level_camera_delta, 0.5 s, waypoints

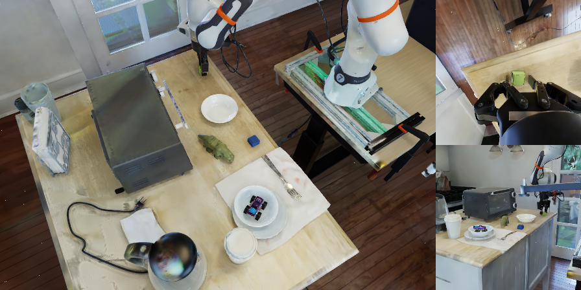R -56 995 998, 1 100 0, 21 0 -98, 57. Camera 1015, 1 85 53, 100 -1 0

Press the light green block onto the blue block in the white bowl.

R499501501500500500495
